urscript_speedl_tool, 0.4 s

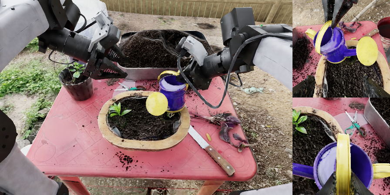R 100 342 403, -63 67 40, 47 -9 88, 16. L -63 284 377, 85 53 4, -3 12 -99, 54. Camera 574, -1 73 68, 100 1 0

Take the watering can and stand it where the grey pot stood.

speedl(in_tool([0.024, -0.033, 0.025, 0.32, 0.08, -0.24]), a=5) # right
rq_move(255) # right
speedl(in_tool([0.000, 0.000, 0.000, 0.00, 0.00, 0.00]), a=5) # left
rq_move(107) # left
